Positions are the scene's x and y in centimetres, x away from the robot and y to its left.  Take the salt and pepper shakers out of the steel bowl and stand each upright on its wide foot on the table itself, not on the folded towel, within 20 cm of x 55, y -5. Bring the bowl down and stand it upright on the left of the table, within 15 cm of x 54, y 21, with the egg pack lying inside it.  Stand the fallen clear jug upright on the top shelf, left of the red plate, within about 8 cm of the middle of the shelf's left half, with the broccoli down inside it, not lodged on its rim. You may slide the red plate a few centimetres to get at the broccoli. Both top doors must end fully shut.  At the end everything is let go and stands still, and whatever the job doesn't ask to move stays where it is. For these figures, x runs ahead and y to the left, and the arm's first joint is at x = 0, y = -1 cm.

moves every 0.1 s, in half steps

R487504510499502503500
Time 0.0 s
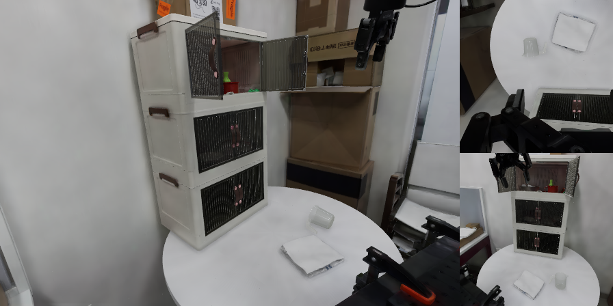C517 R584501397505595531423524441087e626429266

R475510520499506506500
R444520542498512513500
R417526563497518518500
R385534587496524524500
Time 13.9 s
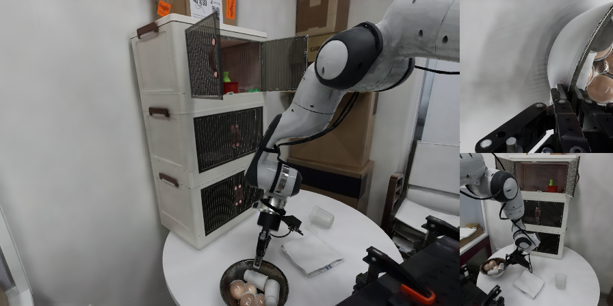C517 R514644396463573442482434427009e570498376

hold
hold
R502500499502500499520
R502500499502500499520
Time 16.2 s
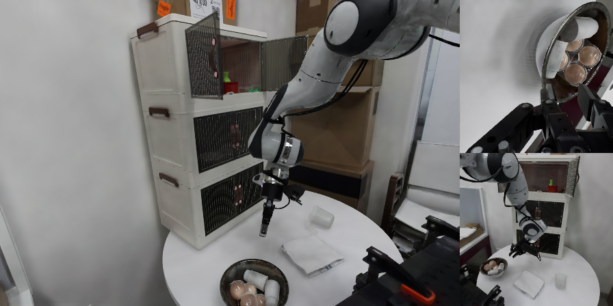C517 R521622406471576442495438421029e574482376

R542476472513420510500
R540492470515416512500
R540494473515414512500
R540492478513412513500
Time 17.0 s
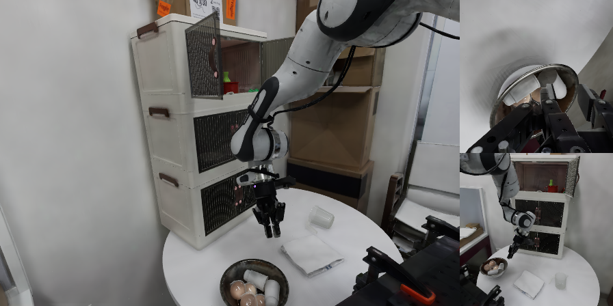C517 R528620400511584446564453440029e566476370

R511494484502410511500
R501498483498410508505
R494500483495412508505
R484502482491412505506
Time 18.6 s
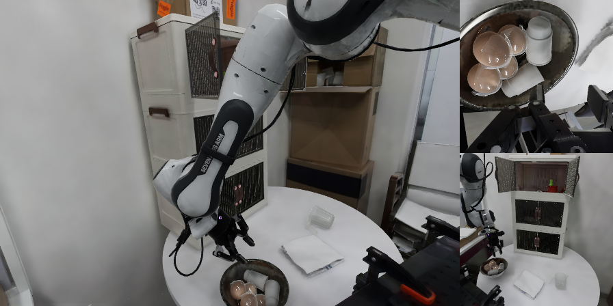C517 R508623386560579505545461581049e543483350

R478562506487458494500e498572515
R490570511490478495500
R501570516491490496500
R503552520492496495500
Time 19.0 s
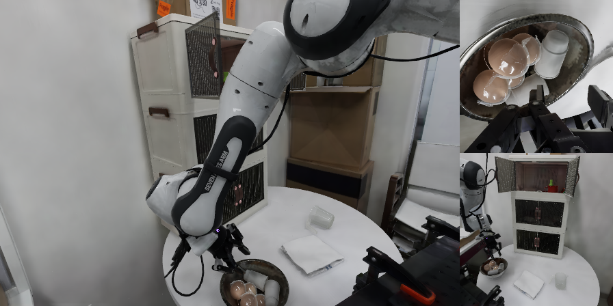C517 R506630385561579511533462587050e542489350

R500534519493498497500e509550523
R498520515494500499500e510536520
R498512513493500497500
R503508512495502496500
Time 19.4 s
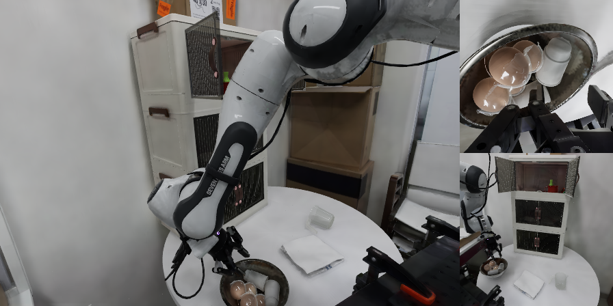C517 R506632385560579511532463587050e542492351

R504508510495500496500
R501510509
R500510507
R499506506
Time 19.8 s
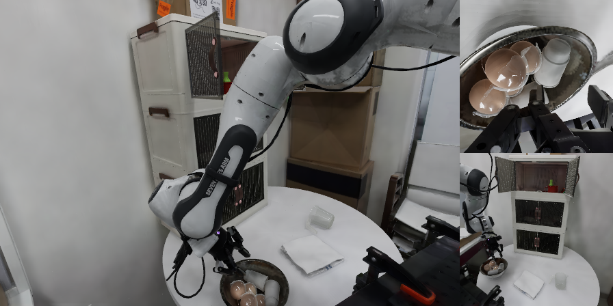C517 R506633387561578510532464588050e543494353

hold
hold
R499496498
R501496497
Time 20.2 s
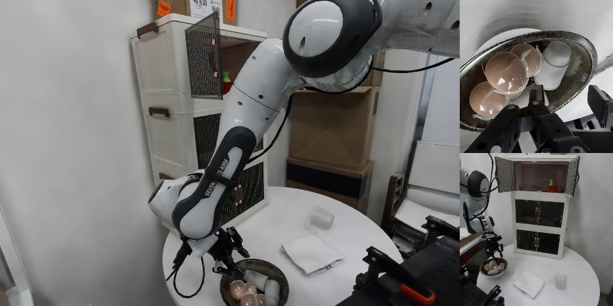C517 R506633387561579509532465588050e543495353

R502496499
R502496499
R503496501
R503496501
R503496501
R502496499
R502496499
R502496499
R502496499
R502496499
R502496499
R503496501
R503498501
hold
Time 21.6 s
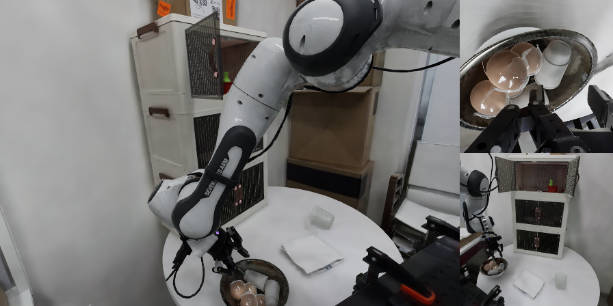C517 R506633386561579509532465588050e543494353

hold
hold
hold
hold
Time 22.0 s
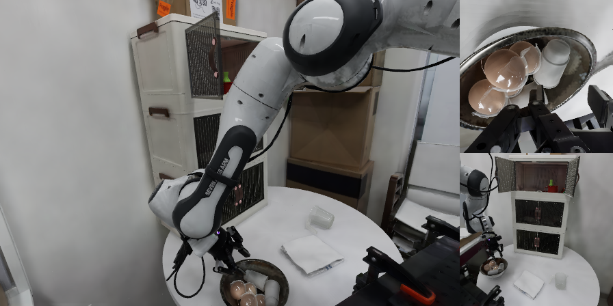C517 R506633387561578510531465588050e543494353

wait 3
R508510498502504508500
R516520495505506516500
R532538492508510528500
R547550488510514539500
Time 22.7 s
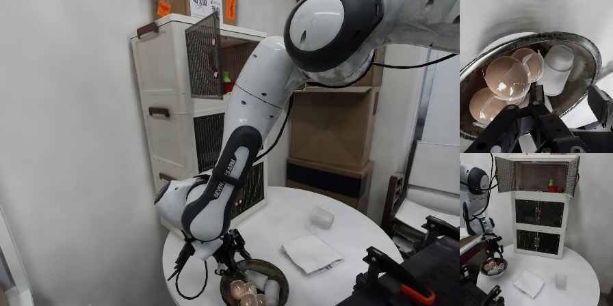C517 R507637387555583511536464586050e544492354

R554552485508514540500e551454548
R558550483506514536500e547462546
R546544483502512527500
R532540487502508518500
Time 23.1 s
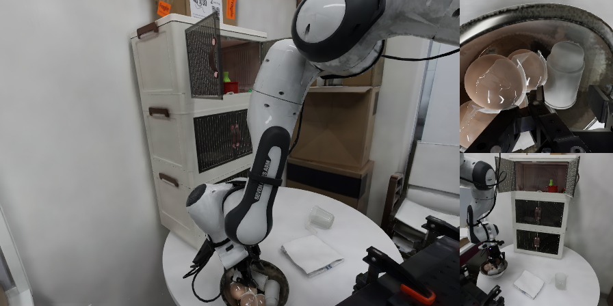C517 R516645386543590512545468583050e550488359

R516536492501506513500
R507538493501504509500
R499530494501504506500
R493524497501502506500
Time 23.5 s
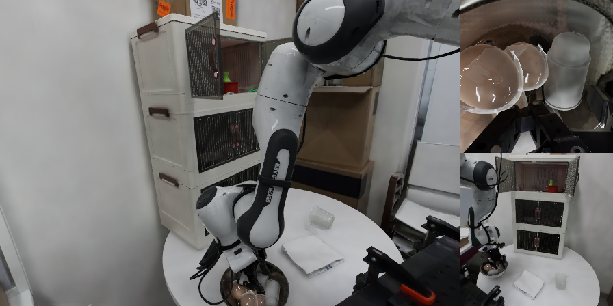C517 R519648385541591511547469583050e550488360

R489520497
R488518500
R490518499
R490516499
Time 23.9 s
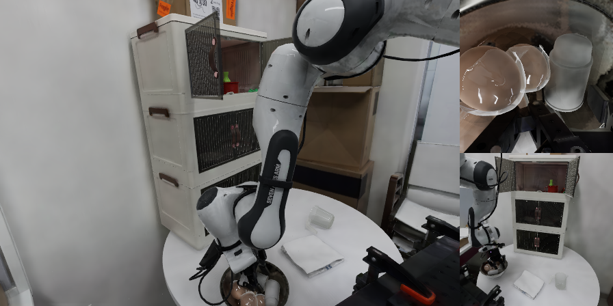C517 R519648385540591512547469583050e550489360

R494514501
R496510505
R495506508500502500460
R495504508500502500460
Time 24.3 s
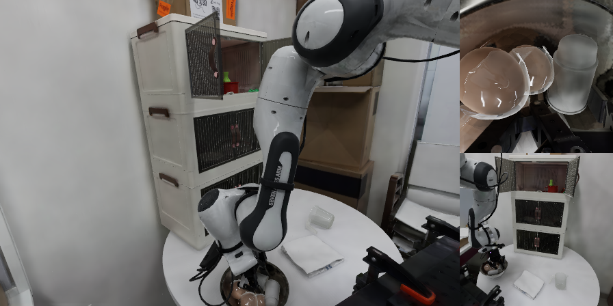C517 R519649385539591512548469582048e550489361

R495504508500502500460
R497504507500502500460
R497504507500502500460
R497504507500502500460
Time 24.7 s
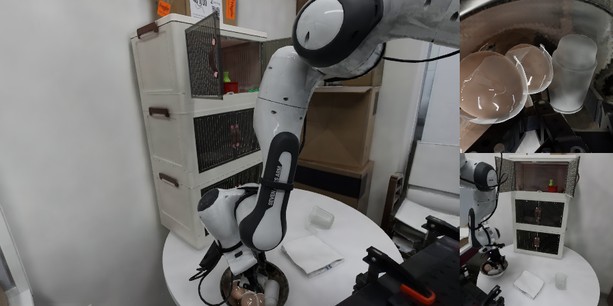C517 R518650385539591512548469582041e550490361

R498504504
hold
hold
hold
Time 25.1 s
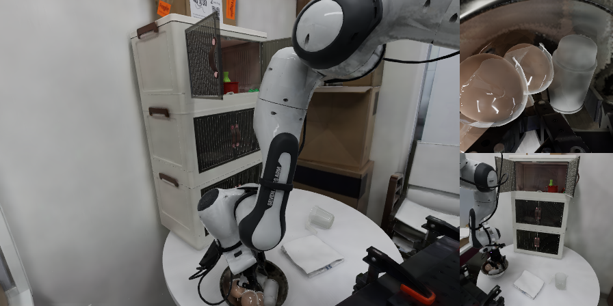C517 R518650386539592512548469582041e551490361

R497488495
R492476495
R487454494
R483434492
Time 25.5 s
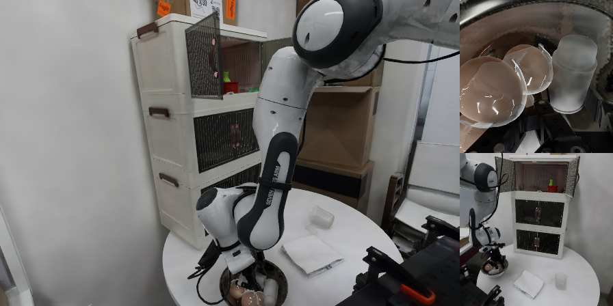C517 R517649386539591512549469582041e551489361

R483408492
R488390488
R498386485
R507390481
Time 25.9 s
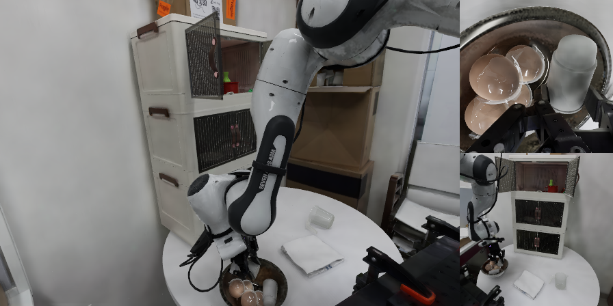C517 R512638387538592513549468581041e552483360

R515406479494498499490
R519422477493498497490
R521444477493498497490
R520460479493498497490
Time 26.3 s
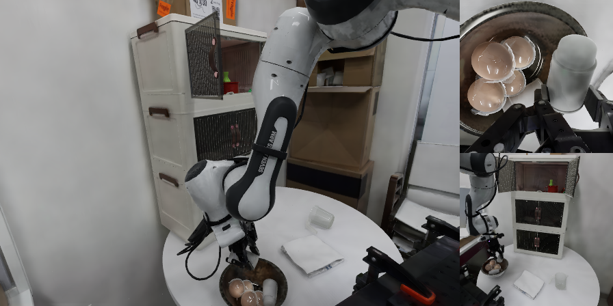C517 R512630387538592513550468581041e554476360

R518470480493496497490
R516476481493496497490
R515476482493496497490
R513476483494498499490
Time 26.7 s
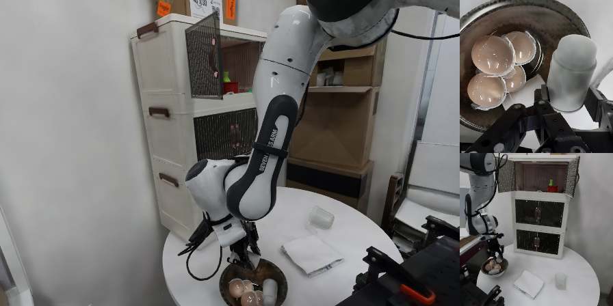C517 R513630386538592512549469581041e554474359

R512476485
R509480492
R507488496
R502496499
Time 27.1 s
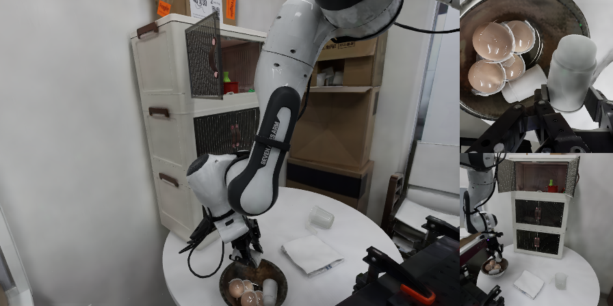C517 R514626385539591511548469582041e555471359

hold
R497506499
R496508500
R496506500
R496506500
R494506501
R494506501
R494506501
R496506500
R497506502
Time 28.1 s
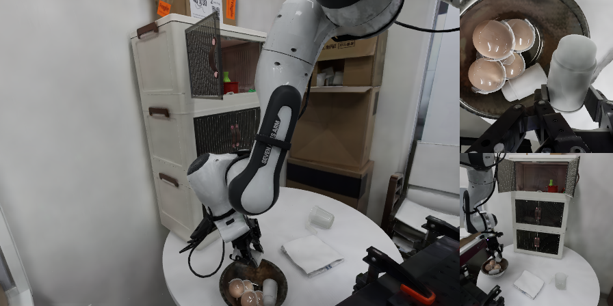C517 R514626385539592511548470582041e555471359

R497506502
R497506502
R498504504
R498502504
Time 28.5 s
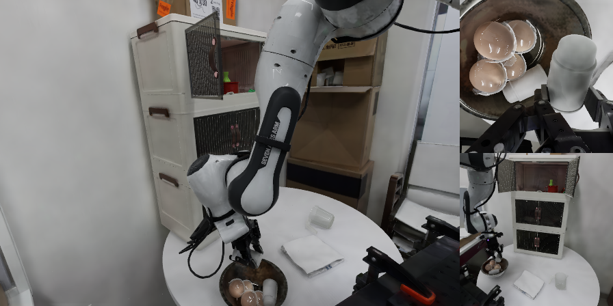C517 R514627385538592511549470582041e555471359

hold
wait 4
R502482499
R502466499
R514454503501516494490
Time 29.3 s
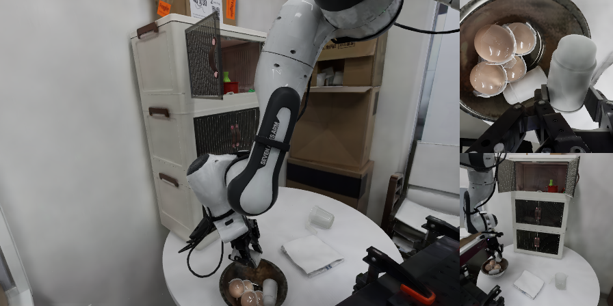C517 R514627385538592511549470582041e555471359

R525446506502532492490
R541454510502554487490
R551470513503568486490
R553484514504578483490
